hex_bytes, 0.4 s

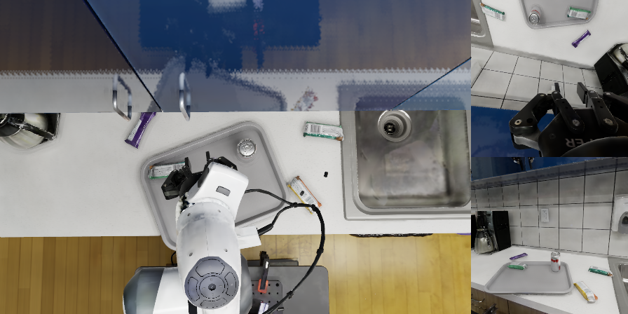R -66 859 99, -11 83 55, -96 4 -27, 38. Camera 1414, 1 99 12, 100 -1 0

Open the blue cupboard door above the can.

5B17865897626407D5907
